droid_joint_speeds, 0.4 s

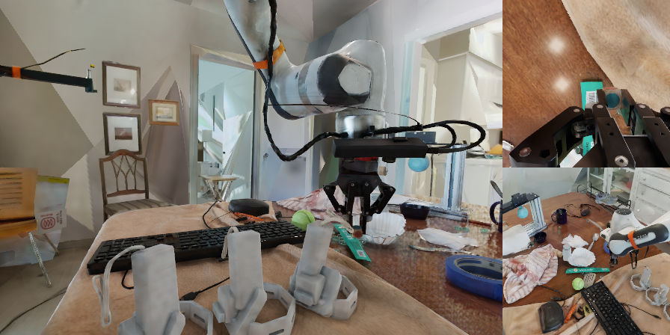R joints -14 35 0 -100 0 138 -53, 661 -163 79, 5 -1 -100, -62 79 -4, 20. Camera 173 -392 228, 66 75 -7, 75 -66 3

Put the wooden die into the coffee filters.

[0.02, 0.23, 0.03, 0.37, 0.14, 0.11, 0.36, 1.00]
